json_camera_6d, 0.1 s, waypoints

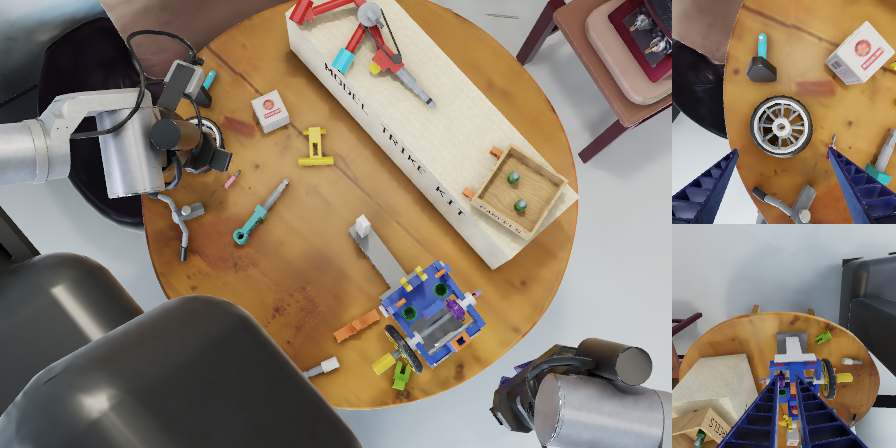R 221 190 1077, -6 9 99, -80 59 -10, 18. L -215 -119 1276, 10 -13 99, 94 33 -6, 91. Camera 1312, 0 -16 -99
{"right": {"position": [0.221, 0.190, 1.077], "rotation": [0.594, 0.804, -0.034, -0.802, 0.589, -0.101], "gripper": 0.018}, "left": {"position": [-0.215, -0.119, 1.276], "rotation": [0.322, -0.935, -0.152, 0.941, 0.333, -0.056], "gripper": 0.091}}

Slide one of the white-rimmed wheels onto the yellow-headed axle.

{"right": {"position": [0.221, 0.191, 1.077], "rotation": [0.589, 0.807, -0.043, -0.807, 0.583, -0.099], "gripper": 0.018}, "left": {"position": [-0.217, -0.122, 1.279], "rotation": [0.315, -0.937, -0.154, 0.944, 0.326, -0.051], "gripper": 0.092}}
